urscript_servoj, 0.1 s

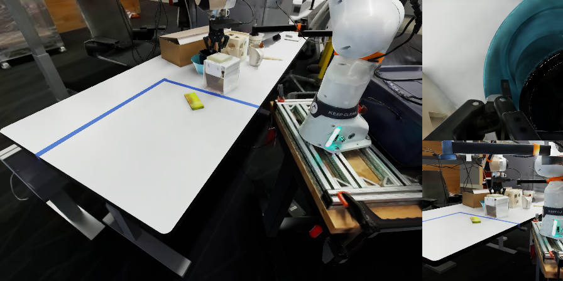R joints -45 38 -20 -95 16 131 1, 603 319 82, 0 -1 -100, -29 96 0, 36. Camera -529 407 466, 75 -5 -66, -5 -100 1
servoj([-0.7849, 0.6587, -0.3496, -1.6541, 0.2852, 2.2837, 0.0175])
rq_move(150)

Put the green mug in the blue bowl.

servoj([-0.7811, 0.6436, -0.3534, -1.6530, 0.2786, 2.2682, 0.0237])
rq_move(35)
